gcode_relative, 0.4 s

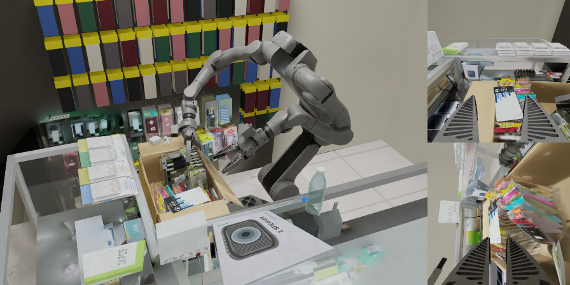R 496 -8 274, 28 86 -43, -4 -44 -90, 33. L 412 211 396, 88 0 -47, 0 -100 0, 99. Camera 898 1486 1443, -28 -78 -56, -94 34 0

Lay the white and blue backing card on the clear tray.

T1 G91 G1 X-14.3 Y65.6 Z-34.8 A6.5 B1.6 C-3.0 S30.8
T2 G91 G1 X0.0 Y0.0 Z0.0 A0.0 B0.0 C0.0 S99.8
